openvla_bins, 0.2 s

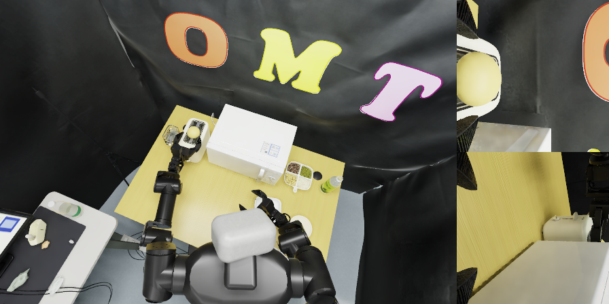R 85 238 1212, -64 -34 69, 68 -66 31, 92. L -207 -106 1306, 29 -80 52, 95 28 -10, 92. Camera 1343, 2 -41 -91

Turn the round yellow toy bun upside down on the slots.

128 128 128 128 128 128 255 132 116 138 128 128 128 244
